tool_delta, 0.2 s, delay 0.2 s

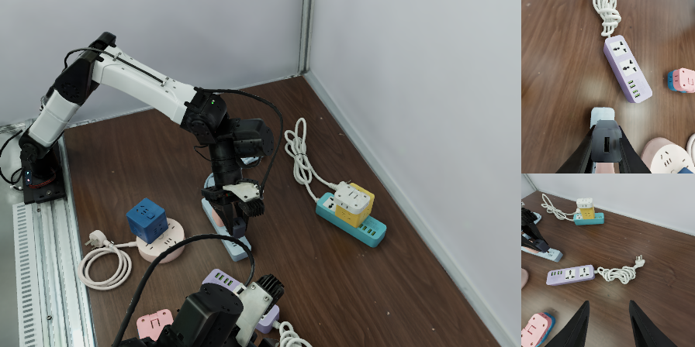R 1 708 336, 53 66 53, 71 0 -70, 51. L -45 815 618, 16 80 -58, -86 -18 -48, 27. Camera 896, 0 73 69, 100 0 0

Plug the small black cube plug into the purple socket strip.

R500500500500500500501 L511501484501501501473
